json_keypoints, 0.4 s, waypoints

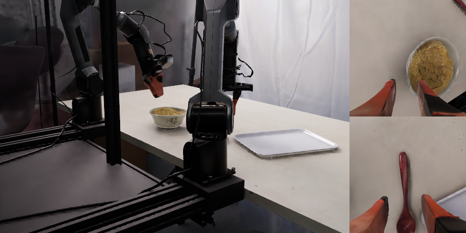R 310 -28 80, 4 4 -100, 65 -76 0, 43. L 215 207 103, 8 -44 -89, -26 -88 41, 24. Camera -560 -901 377, 59 77 -26, 79 -61 0
{"right": {"points": [305.1, -32.9, 200.1, 289.6, -4.6, 80.3, 330.5, -52.3, 80.3]}, "left": {"points": [204.9, 259.8, 210.1, 209.3, 187.7, 111.7, 220.8, 226.5, 93.7]}}

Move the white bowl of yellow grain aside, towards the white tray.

{"right": {"points": [306.9, -29.4, 130.4, 289.8, -9.1, 10.4, 324.5, -49.4, 10.4]}, "left": {"points": [204.3, 227.4, 153.0, 208.6, 155.9, 54.3, 219.8, 193.2, 37.0]}}
